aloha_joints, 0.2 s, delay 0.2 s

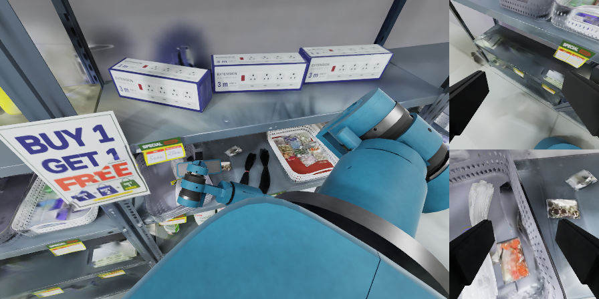R joints 114 -94 49 99 -29 -110 -111, 464 -382 120, 49 -43 -76, -66 -75 -1, 60. L joints -98 -63 166 -123 36 87 -76, 487 300 117, 78 0 -62, 0 -100 0, 72. Torso joints 414. Base. Head -49 46. Camera 40 -44 772, 46 -52 -72, -75 -66 0
[-1.714, -1.092, 2.891, -2.153, 0.621, 1.510, -1.334, 1.00, 1.995, -1.632, 0.858, 1.730, -0.504, -1.922, -1.940, 0.83, 0.414, 0.000, 0.000, 0.000, -0.855, 0.798]

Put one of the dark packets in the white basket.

[-1.714, -1.092, 2.891, -2.153, 0.621, 1.510, -1.334, 1.00, 1.998, -1.658, 0.867, 1.640, -0.604, -1.953, -1.805, 0.84, 0.414, 0.000, 0.000, 0.000, -0.852, 0.798]
